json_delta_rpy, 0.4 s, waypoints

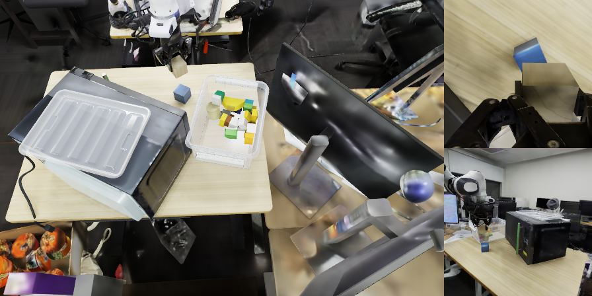R 563 21 166, 12 4 -99, -52 85 -3, 52. Camera 1345 137 948, -47 3 -88, 7 100 -1

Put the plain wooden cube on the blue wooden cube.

{"arm": {"position": {"x": 15.6, "y": -2.0, "z": -62.8}, "rotation": {"roll": 0.3, "pitch": -0.7, "yaw": 15.8}, "grip": 0.14}}
